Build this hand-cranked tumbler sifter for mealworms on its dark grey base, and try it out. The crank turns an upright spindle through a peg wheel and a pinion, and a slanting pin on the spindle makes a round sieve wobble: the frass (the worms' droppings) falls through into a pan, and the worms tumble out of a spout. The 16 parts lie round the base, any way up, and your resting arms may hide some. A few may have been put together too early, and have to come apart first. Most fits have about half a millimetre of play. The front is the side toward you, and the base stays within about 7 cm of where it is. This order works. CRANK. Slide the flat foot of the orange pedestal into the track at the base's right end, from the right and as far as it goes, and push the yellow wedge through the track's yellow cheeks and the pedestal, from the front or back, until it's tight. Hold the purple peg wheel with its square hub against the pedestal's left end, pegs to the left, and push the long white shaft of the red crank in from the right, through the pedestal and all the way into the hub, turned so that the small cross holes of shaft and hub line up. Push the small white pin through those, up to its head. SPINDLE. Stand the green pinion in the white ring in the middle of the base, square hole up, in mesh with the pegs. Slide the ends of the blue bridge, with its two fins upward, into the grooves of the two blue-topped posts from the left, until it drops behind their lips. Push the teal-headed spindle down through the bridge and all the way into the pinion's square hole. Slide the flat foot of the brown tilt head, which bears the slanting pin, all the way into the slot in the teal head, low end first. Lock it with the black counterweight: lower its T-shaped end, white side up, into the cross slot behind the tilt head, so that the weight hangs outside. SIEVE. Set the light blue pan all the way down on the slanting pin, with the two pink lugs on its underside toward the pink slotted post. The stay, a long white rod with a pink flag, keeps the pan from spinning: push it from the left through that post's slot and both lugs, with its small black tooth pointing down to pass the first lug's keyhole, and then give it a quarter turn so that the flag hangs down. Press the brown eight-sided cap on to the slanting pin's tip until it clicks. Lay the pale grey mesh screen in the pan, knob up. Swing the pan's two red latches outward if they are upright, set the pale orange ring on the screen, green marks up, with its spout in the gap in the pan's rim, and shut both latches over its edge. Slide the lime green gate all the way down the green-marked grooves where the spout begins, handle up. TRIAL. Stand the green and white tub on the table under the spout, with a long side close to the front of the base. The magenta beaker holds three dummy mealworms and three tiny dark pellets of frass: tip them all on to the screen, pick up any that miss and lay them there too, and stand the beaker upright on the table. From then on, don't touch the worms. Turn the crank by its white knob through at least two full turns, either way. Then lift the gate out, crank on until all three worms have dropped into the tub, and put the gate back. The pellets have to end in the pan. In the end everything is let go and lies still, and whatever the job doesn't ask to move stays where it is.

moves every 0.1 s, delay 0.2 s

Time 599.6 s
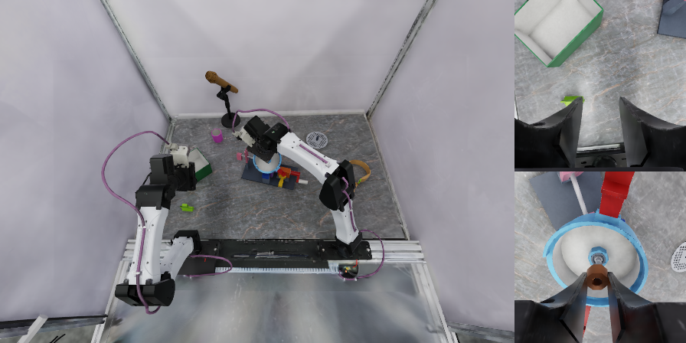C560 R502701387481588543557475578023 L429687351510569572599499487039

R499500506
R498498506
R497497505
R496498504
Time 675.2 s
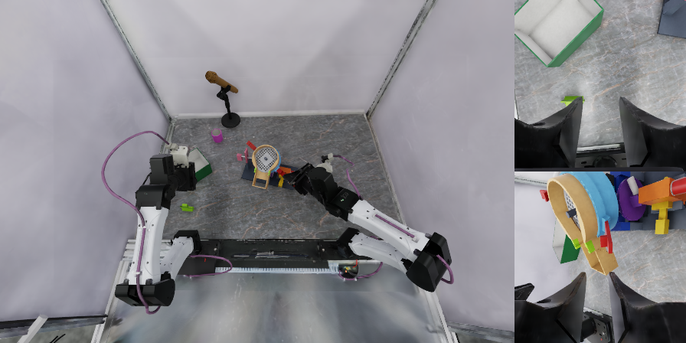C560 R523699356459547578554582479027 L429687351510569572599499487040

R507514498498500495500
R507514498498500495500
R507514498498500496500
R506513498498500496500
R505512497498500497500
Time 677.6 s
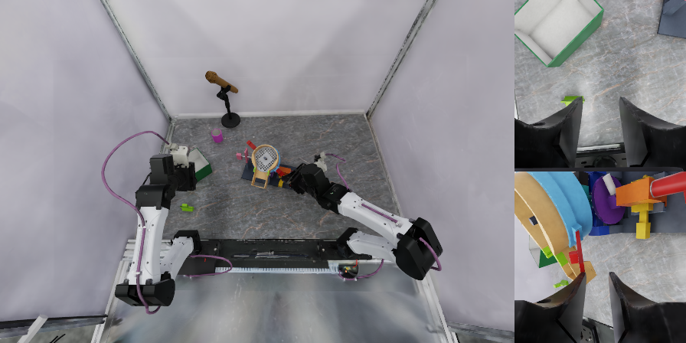C560 R522709359462557573562574474027 L429687351510569572599499487040

R493483516506502505500
R495485515506503504500
R496487515506503504500
R496487515506503503500
R495489515505503503500
R495489515505503503500
R496489515505503503500
R496488515505503503500
R495488515505503503500
R495489515505503503500
R495488515505503503500
R496493508501504500500
R497498502496504497500
R496494505495506495500
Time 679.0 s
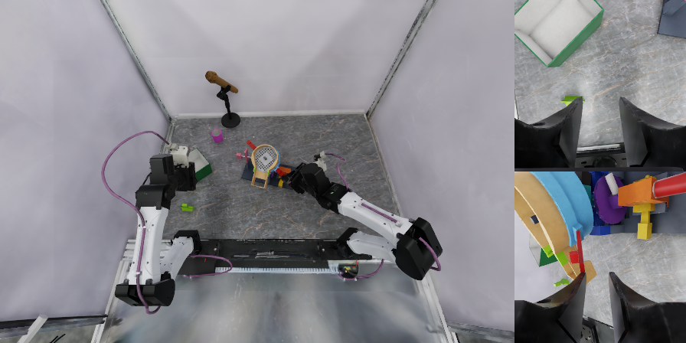C560 R522709360461557573562574474027 L429687351510569572599499487040

R494489510495508495500
R492485515496510495500
R491483517497510496500
R489480520497511497500
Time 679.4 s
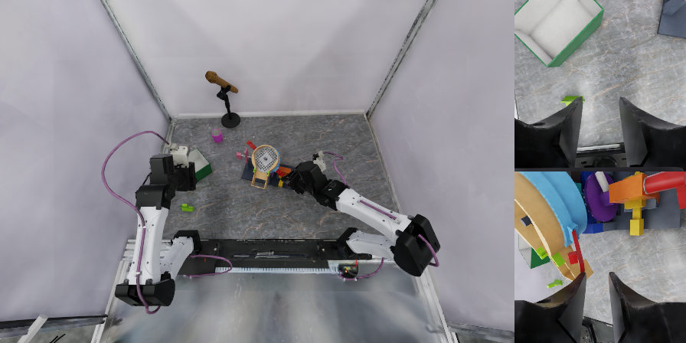C560 R522710359467564569566568468027 L429687351510569572599499487040

R487477522498512497500
R484476524497513496500
R481475527496514495500
R478474529496515495500
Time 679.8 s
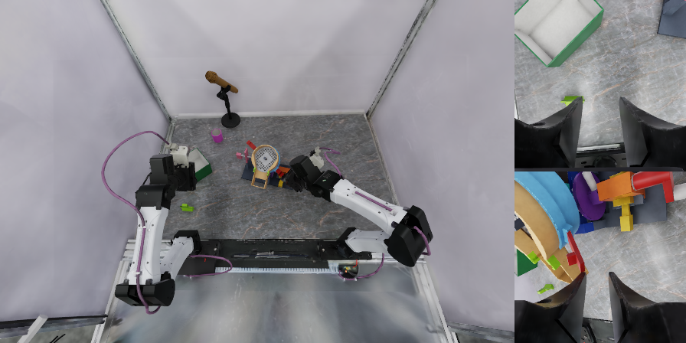C560 R523708358478575563572556459026 L429687351510569572599499487040

R475474532496515495500
R472474535498516496500
R470474538500516498500
R469477540502516499500
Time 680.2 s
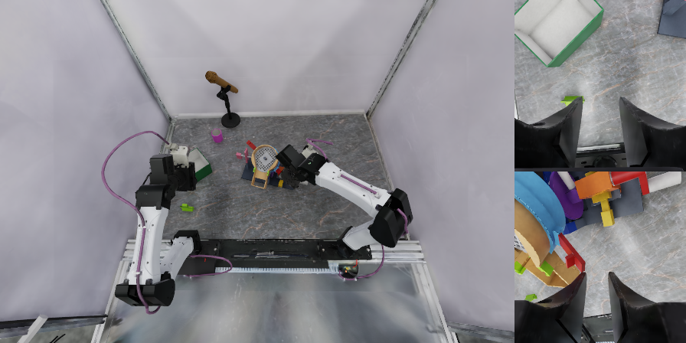C560 R523706357497587549578533446026 L429687351510569572599499487040

R472483539504516499500
R486494527501514496500
R499498511498509494500
R503493505499507496500
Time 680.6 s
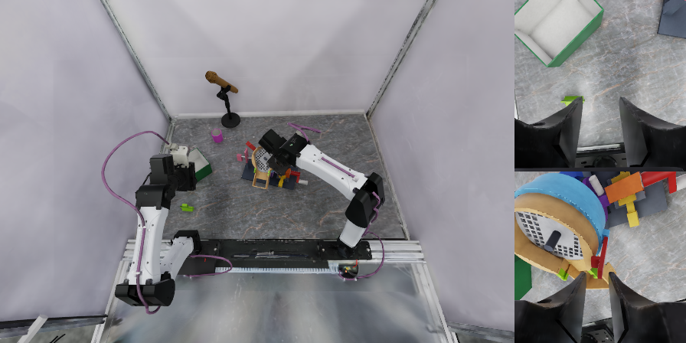C560 R513700366503588547573530438026 L429687351510569572599499487040

R502491505501505497500
R500493505501503499500
R499496505501502500500
R499495505
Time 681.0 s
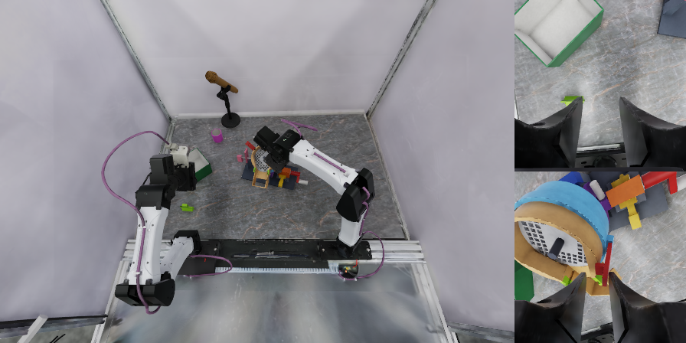C560 R512700368507589545571527435026 L429687351510569572599499487040

R499496505
R499495505
R499495505
R499495505
R499495505
R499496504
R499497503
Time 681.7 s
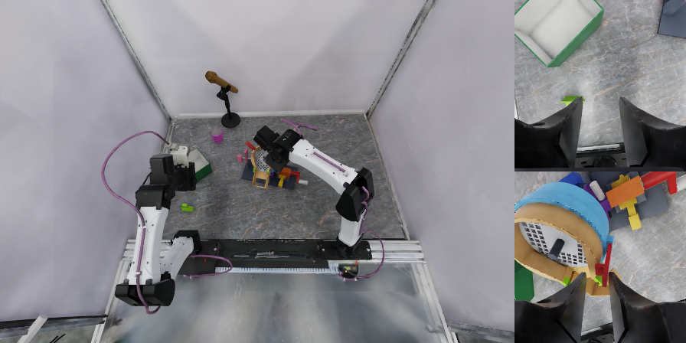C560 R512700368507589545571527435027 L429687351510569572599499487040

R500498502
R500499502
R501499502
hold
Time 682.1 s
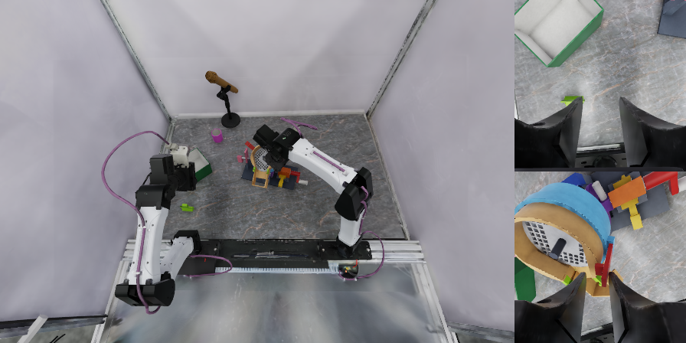C560 R511699369507589545570527434027 L429687351510569572599499487040

hold
R502498497500500500500 L503499506501503499487
R504498492 L506498512503505498487
R504490490 L514498521503509495490
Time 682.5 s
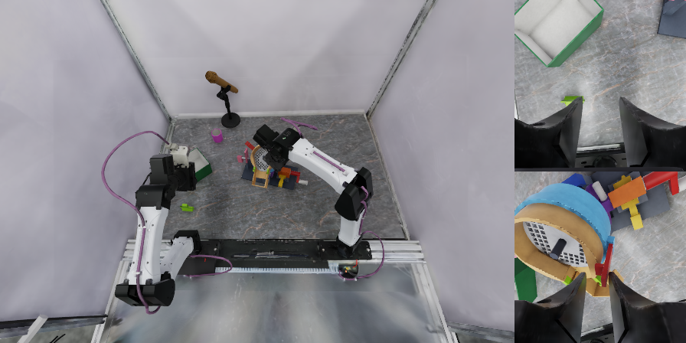C560 R511699369507589545570528434027 L429687351510569572599499487038

R504482487501499501500 L522497529503513492500
R506476482500496501500 L530498535502517489500
R509472478499493502500 L536495538503520486500
R509474477498493502500 L532490532505518488500
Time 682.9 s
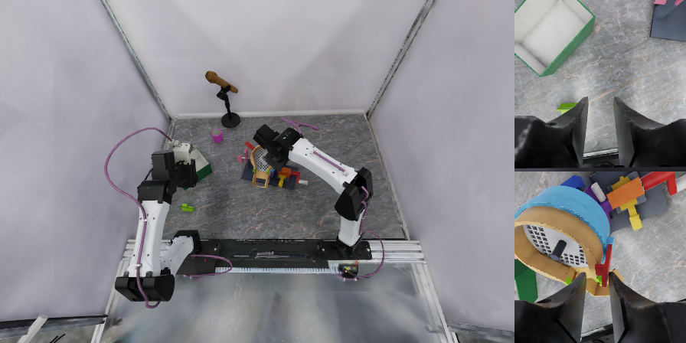C560 R512698369508589545569528433027 L432688355517569570598495481027

R518478477498490500500 L535483533507519487500
R525483478497488499500 L537481534508520486500
R526490479496487498500 L534482531507518486500
R535495477496484497500 L536486532505519485500
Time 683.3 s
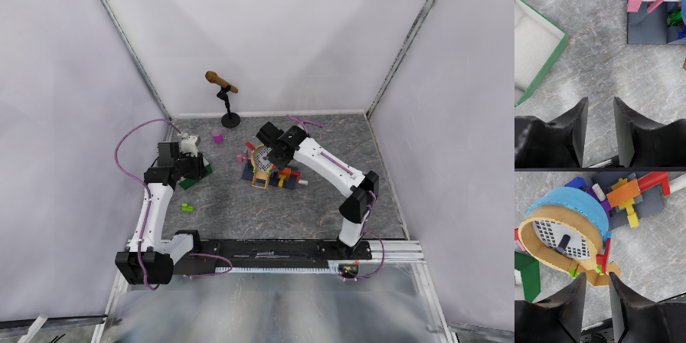C560 R514692367506588547570530435027 L439690364534568565593483468027

R540499476496480497500 L539485531505521484500
R535502477496480497500 L535483528506519486500
R534500479499478498500 L536484528506520486500
R533500480501476498500 L536484525506520485500
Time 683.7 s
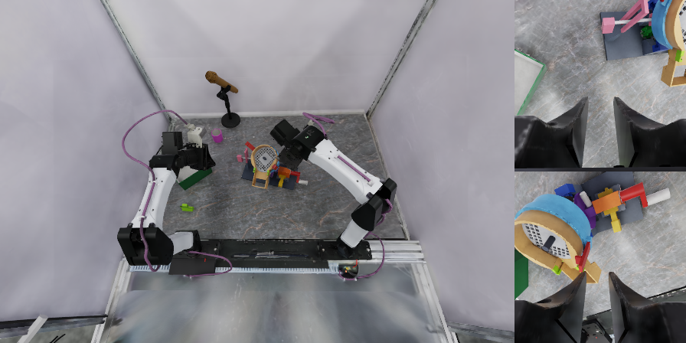C560 R526689364504588547576528441027 L447690373551563559585472456027

R531505480500476498500 L535483525506519486500
R533505481502476497500 L535486525506520485500
R533505482504475497500 L536487524505521484500
R529507483503476496500 L534486521505520485500
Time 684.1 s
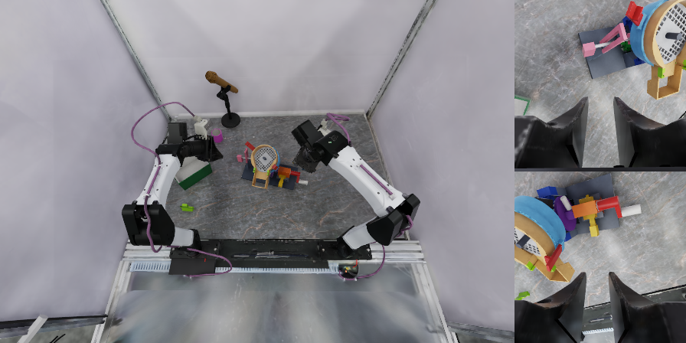C560 R539687361500587549584527453027 L454690382565556551575462445027

R530507483505476495500 L534488522505520484500
R530507484507475495500 L534489520505521484500
R526510484506476495500 L531488517505519485500
R528509484507477493500 L529490515505518485500
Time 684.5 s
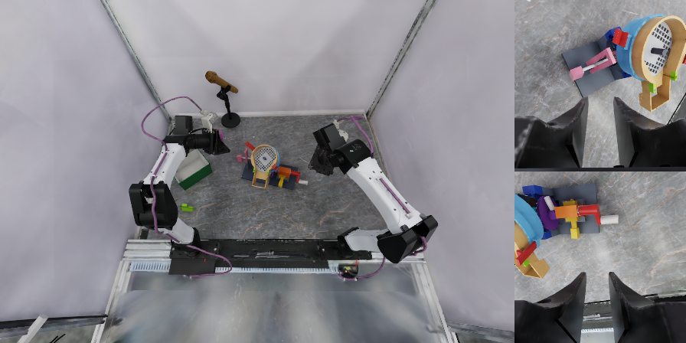C560 R552687358497584554591524466027 L461691389578547541561454436027

R527508486509476492500 L528491511504518485500
R522510488508478493500 L524489508505516487500
R522510487508479491500 L521489506504514489500
R518508489509479491500 L517490502504512491500
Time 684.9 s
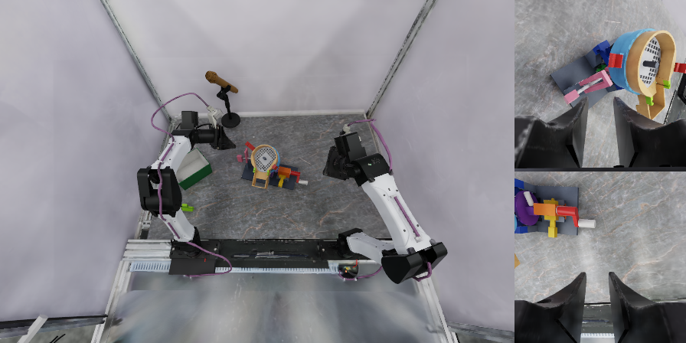C560 R564688355497580559596519479027 L467692395587538531548448429027

R517510491508480491500 L515489501504510492500
R515509492507482491500 L511490499502508493500
R509508495506483492500 L508491497500506494500
R505508497505484493500 L506491496499505495500
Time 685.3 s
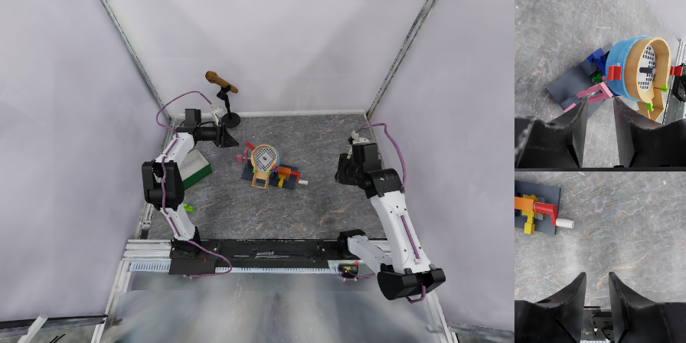C560 R574688351498576565599511489027 L470693398591532525540447425027

R502509497505486495500 L505491496499504496500
R498508499503488497500 L505492496498504496500
R497507499503488498500 L505492495498504496500
R497507500503489498500 L505493495498504496500
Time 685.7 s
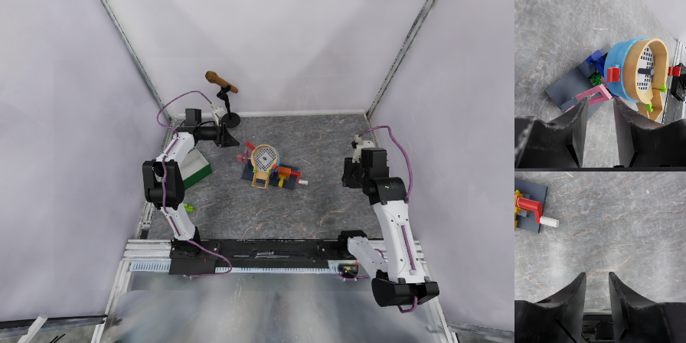C560 R579688350501573568600503496027 L470692398592531525538446425027

R498507499504490498500 L505494494498504496500
R496506500502491498500 L504495495498503497500
R494503502501493499500 L503497496498502498500
R493503503500494500500 L502498497
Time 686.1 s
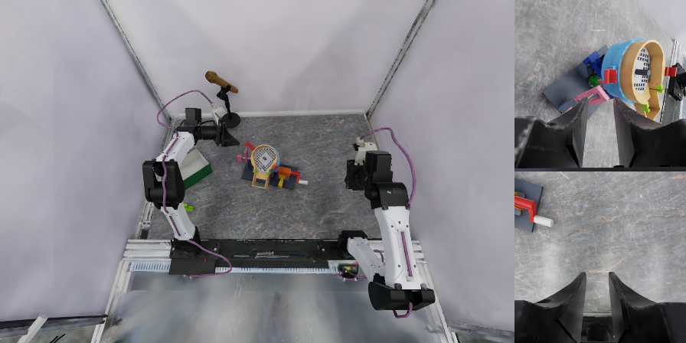C560 R582687349501571571600500499027 L471691398593529523536446424027

R492503503500494501500 L501499498
R492502503501494501500
R493501502501494501500
R492501502501494501500
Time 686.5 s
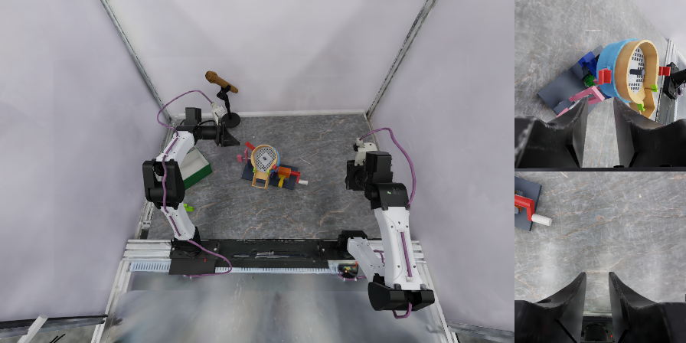C560 R582688349501571571600499499027 L471690397594528521534444424027

R492501502501494501500
R493501502501494501500
R494501502501495501500
R495501502501496501500
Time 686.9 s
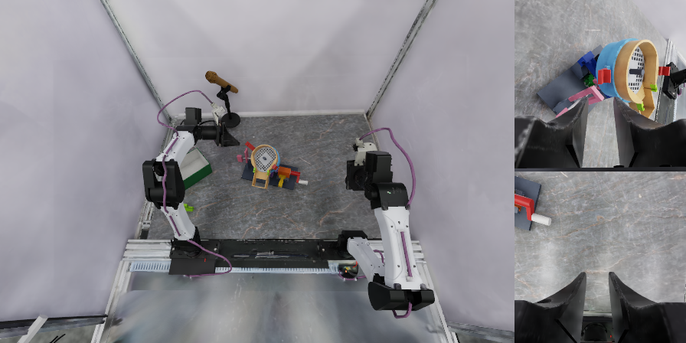C560 R582688349501571571600499500027 L471690397594528521534444425027

R497502501
R498502500
R499503500
R500503499
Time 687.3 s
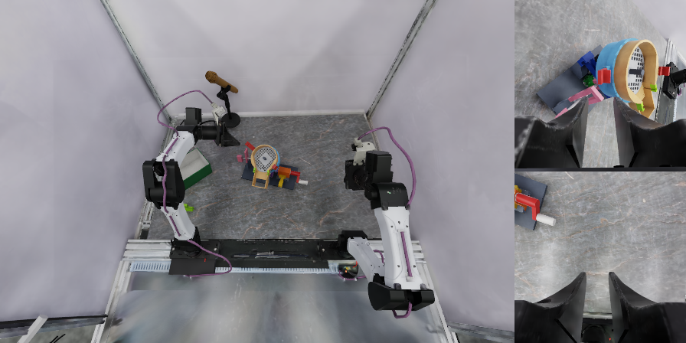C560 R580687350498570571600499504027 L471690397594528521534444425027

R500503499
R500502499
hold
hold
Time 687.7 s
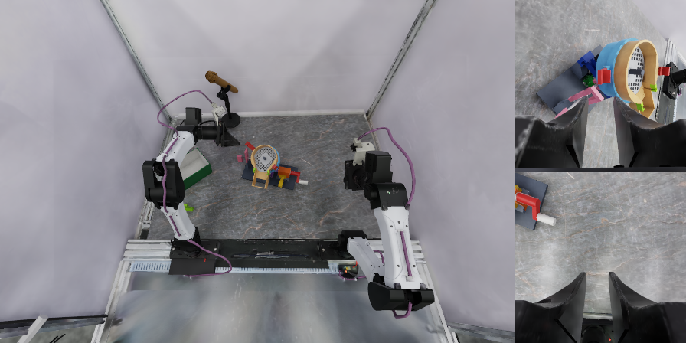C560 R580688350497570571600499504027 L471690397594528521534444425027

hold
L503505498500499500500
L507510496500497500500
L513516498
L516518500499497501500
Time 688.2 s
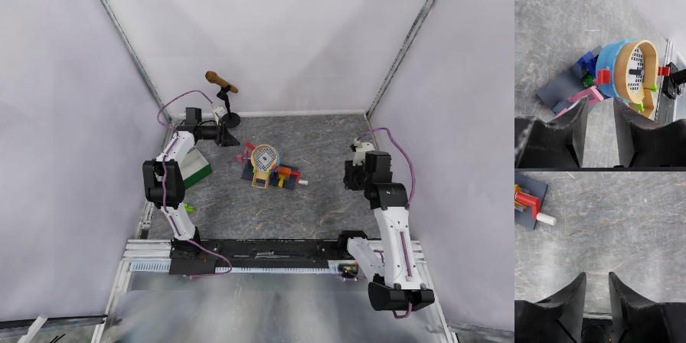C560 R580688350497570571600499504027 L472691397594528521534444425027

L516510505501497501500
L509504507503497501500
L507507506501497501500
L506510505500497501500
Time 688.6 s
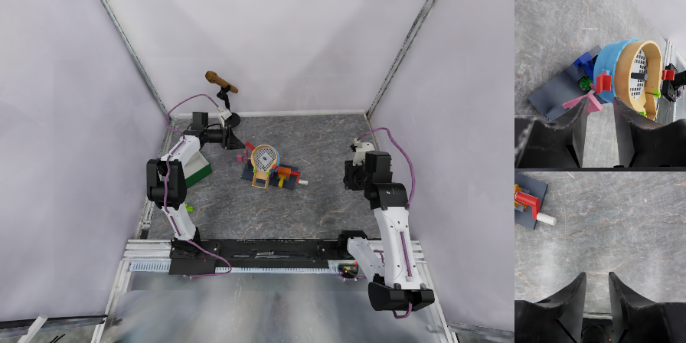C560 R580688350497570571600499504027 L477694396594528520533442425027

L507512504499497501500
L505513503499498502500
L503508504501499501500
L500502505503500500500
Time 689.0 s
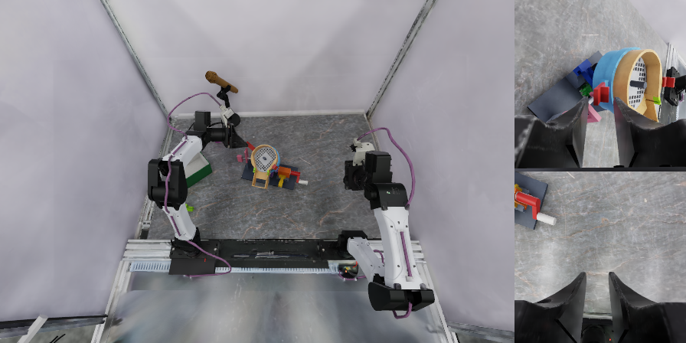C560 R580688350497570571600499504027 L480693397594527521533444424027

L499501505503500500500
L499501505503500500500
L499501504
L499501504
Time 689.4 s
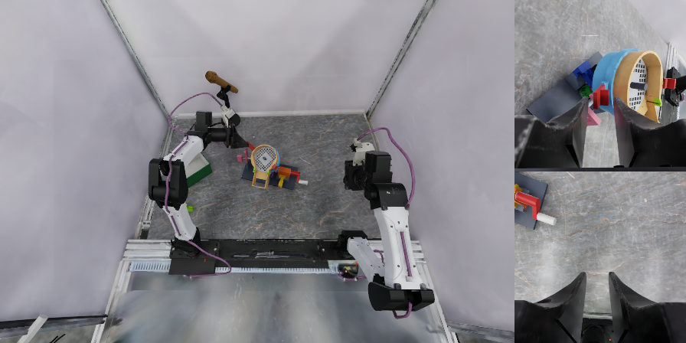C560 R580688350497570571600499504027 L481694397594527521533444424027

L499501504
L499501504
L499501504
L499501503
L499500502
hold
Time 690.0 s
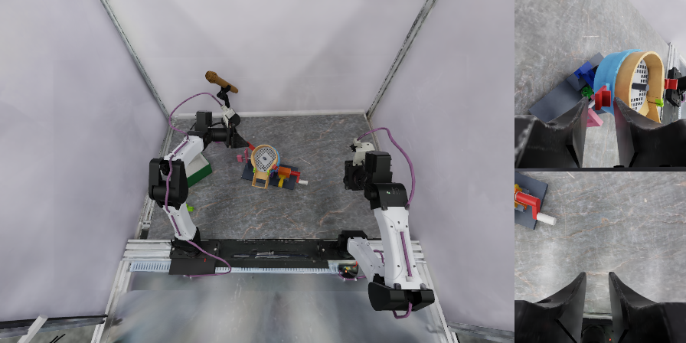C560 R580688350497570571600499504027 L481694398594527521533444424027

hold
hold
L501494497505498503500
L503489494510496506500
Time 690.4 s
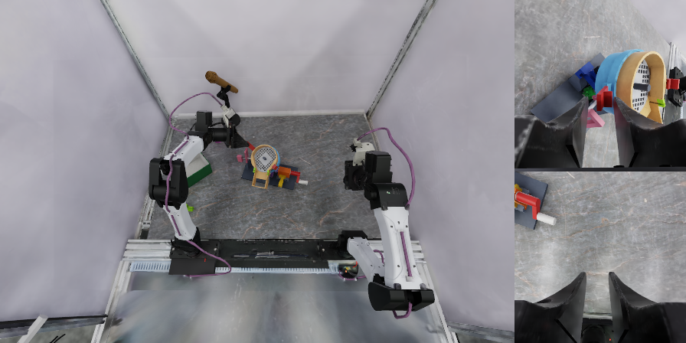C560 R580688350497570571600499504027 L481694398594526521533445423027

L504487491514493509500
L506485486516491512500
L507485485517490513500
L506489487517489514500
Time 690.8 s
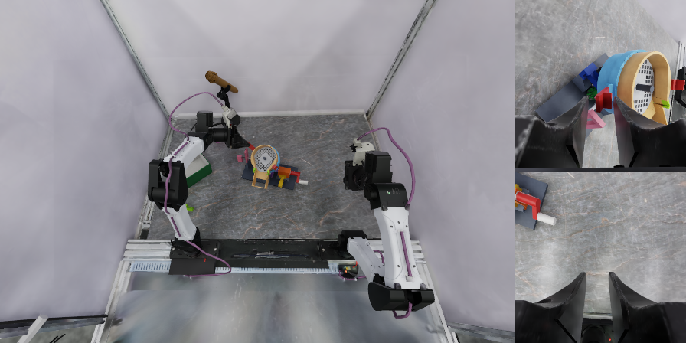C560 R580688350497570571600499504027 L482694397592529525537452421027

L505494488516488514500
L504497488515487514500
L505498487515487514500
L506499486514487514500
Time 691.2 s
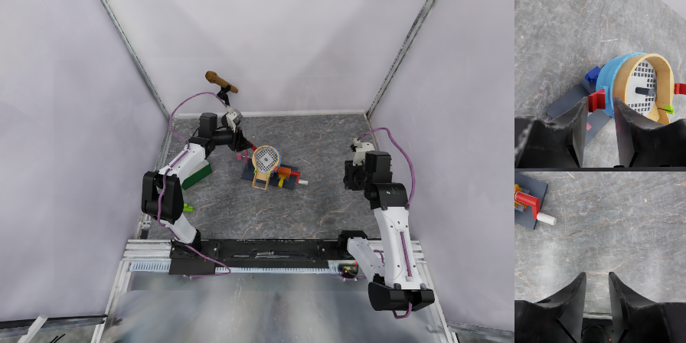C560 R580688350497570571600499504027 L485690393586535538548471417027

L506501486513488513500
L505503487512488512500
L501504490508490509500
L499505492504492506500
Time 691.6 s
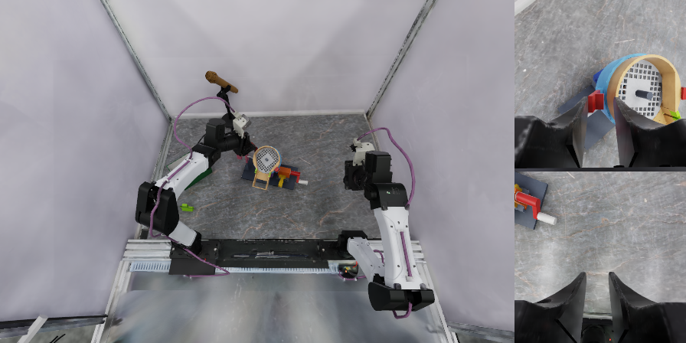C560 R580688350497570571600499504027 L489689390577538551558491419027

L499504493501493503500
L500504491500495501500
L500506491499496500500
L500508492498497500500
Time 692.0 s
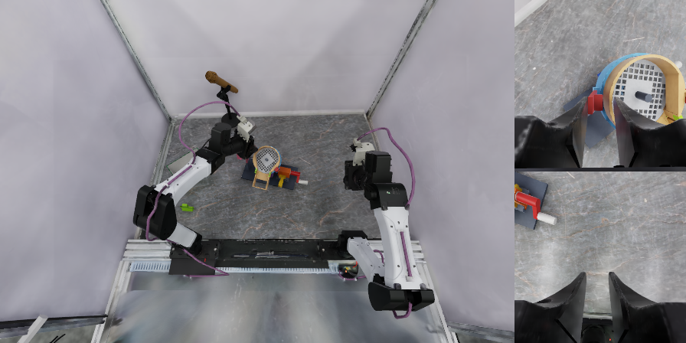C560 R580688350497570571600499504027 L490689389572540557562499422027

L499508493497497500500
L499507493497498500500
L499507493497498500500
L499507493497498499500
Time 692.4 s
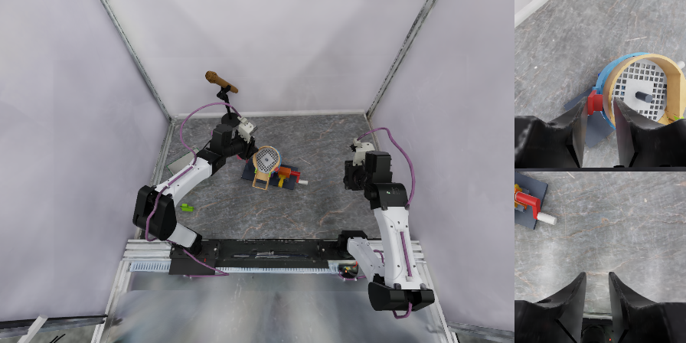C560 R580688350497570571600499504027 L490690388571540558563500422027

L499507493497498499500
L499507493497498499500
L499505493497498500500
L500501495
L500498496
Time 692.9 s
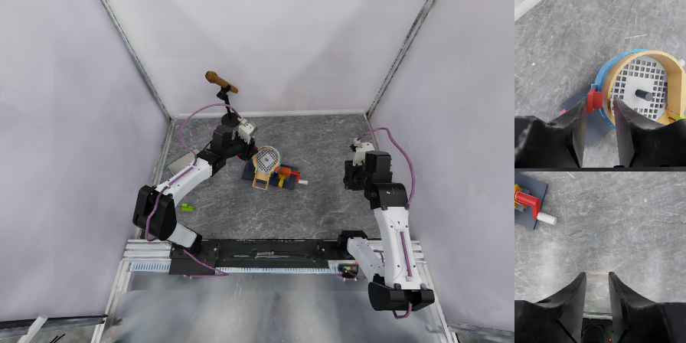C560 R580688350497570571600499504027 L490692388570541558564498423027

L500498497
L500498497
L501499498
hold
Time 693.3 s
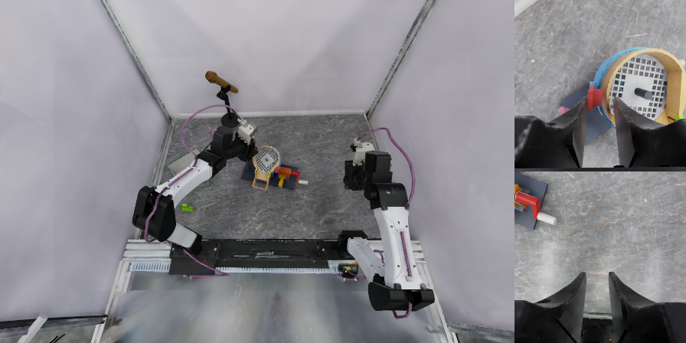C560 R580688350497570571600499504027 L490692387569542559565498424027

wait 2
L503499497
L505498496501500500500
L507498495
L508499494
L505500496
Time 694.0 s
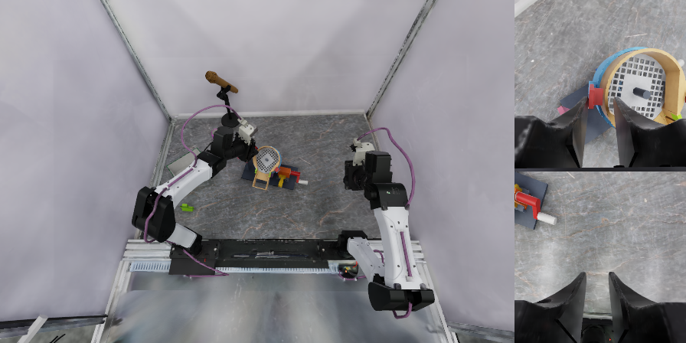C560 R580688350497570571600499504027 L491691386569542559565498424027

L505501496
L506501496
L506501496
L507501494
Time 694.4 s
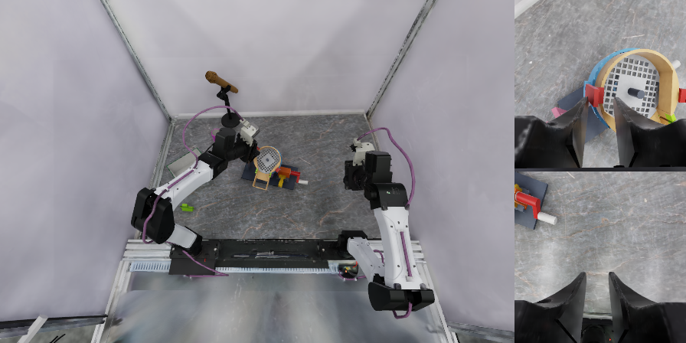C560 R580688350497570571600499504027 L492691385569541559566499424027

L509501492
L509501492
L509501493498502498500
L509501494498503498500
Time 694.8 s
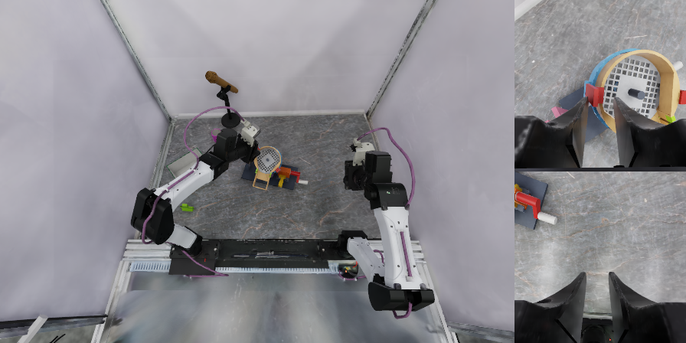C560 R580688350497570571600499504027 L492691385567542561567501426027

L508502494498503498500
L508502494498503498500
L508502494498503498500
L508502494498503498500
L508502494498503498500
L507503494498503499500
